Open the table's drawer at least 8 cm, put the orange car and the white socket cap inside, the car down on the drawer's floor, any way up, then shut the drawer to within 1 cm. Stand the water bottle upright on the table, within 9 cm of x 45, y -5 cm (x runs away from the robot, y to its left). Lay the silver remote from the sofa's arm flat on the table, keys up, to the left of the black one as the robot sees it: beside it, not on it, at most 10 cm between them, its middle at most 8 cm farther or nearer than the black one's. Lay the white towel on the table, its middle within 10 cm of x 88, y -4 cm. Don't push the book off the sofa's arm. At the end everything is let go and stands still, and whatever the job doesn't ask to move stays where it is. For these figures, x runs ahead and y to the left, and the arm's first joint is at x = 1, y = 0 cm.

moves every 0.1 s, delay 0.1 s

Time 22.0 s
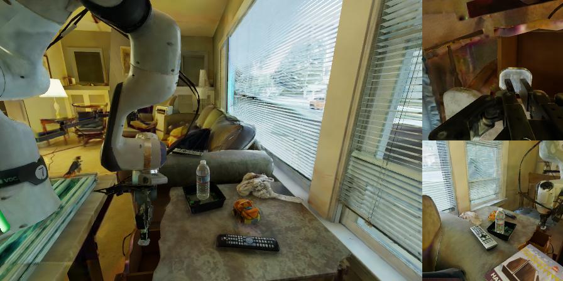C516 R444622365504591459491541591014e453457347

R494574503503500502490
R493579504503500502490
R492577502503500501490
R491574500
R490565498502500498490
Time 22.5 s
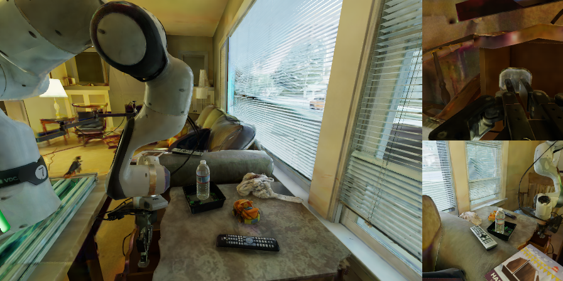C516 R442644362502592460490540591014e461477347

R490558497
R492549498501499497490
R495543499
R498534501
R499527502
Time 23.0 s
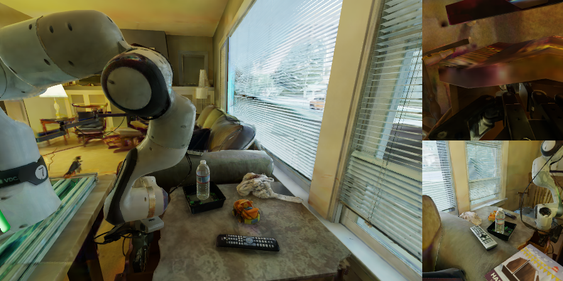C516 R439661359502592461490539591014e462494347

R500518503
R500512504
R500508504501499498515
R500506504501499498515
R499505504501499498515
